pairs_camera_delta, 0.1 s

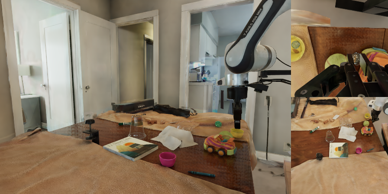R 393 121 712, 7 99 8, -45 10 -89, 19. Camera 315, -1 -99 -12

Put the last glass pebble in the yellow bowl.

position x=+45 y=+0 z=+83 rotation rx=+1.5 ry=-1.2 rz=+1.8 grip=-19
